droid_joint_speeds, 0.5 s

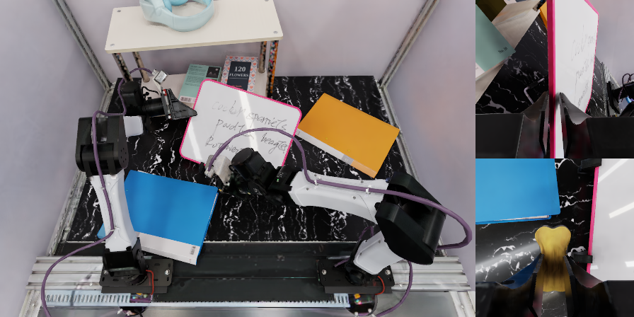R joints 57 92 55 -8 -4 -17, 224 41 100, 34 64 -69, 93 -32 16, 21. L joints 5 134 83 39 79 -38, 495 175 125, 26 -96 -4, -63 -20 75, 12. Camera -120 10 854, 51 1 -86, 0 -100 -1

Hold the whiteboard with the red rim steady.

[0.16, 0.30, 0.46, 0.02, 1.07, 0.50, 1.00, 0.00, 0.00, 0.00, 0.00, 0.02, -0.02, 1.00]
